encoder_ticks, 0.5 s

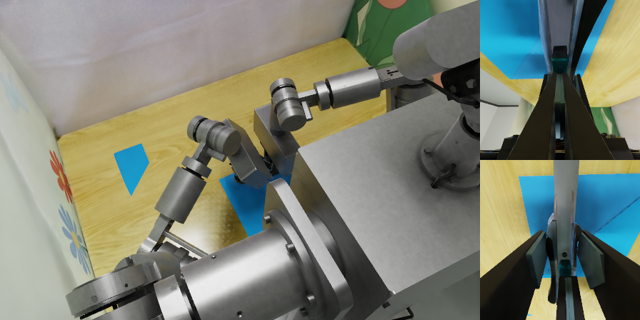R joints 157 -116 -6 46 71 -79 -15, 358 -15 72, 0 0 -100, -100 -1 0, 33. L joints -109 -103 143 -91 -25 85 -149, 355 16 93, 0 -54 -84, 100 0 0, 0. Camera -123 306 992, 49 -23 -84, -43 -90 0
3830,731,1978,2577,2861,1152,1872,33,813,877,3672,1011,1762,3010,353,0

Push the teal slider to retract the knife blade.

3843,733,1954,2582,2888,1164,1874,0,812,872,3674,1040,1764,2988,362,0
